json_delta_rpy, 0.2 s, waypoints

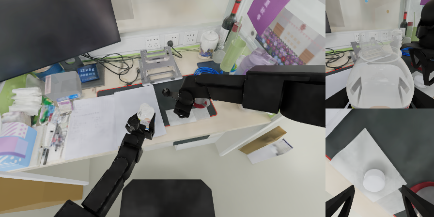R 555 -71 43, 1 0 -100, 92 -39 1, 74. L 499 89 110, 95 -32 2, -32 -95 -2, 55. Base. Camera 220 24 629, 50 0 -86, 0 -100 0

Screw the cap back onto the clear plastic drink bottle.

{"right": {"position": {"x": 1.1, "y": -0.3, "z": -4.1}, "rotation": {"roll": -0.1, "pitch": -0.1, "yaw": -0.1}, "grip": 0.76}, "left": {"position": {"x": 0.4, "y": 1.1, "z": -2.7}, "rotation": {"roll": 0.2, "pitch": 0.8, "yaw": 0.2}, "grip": 0.15}}
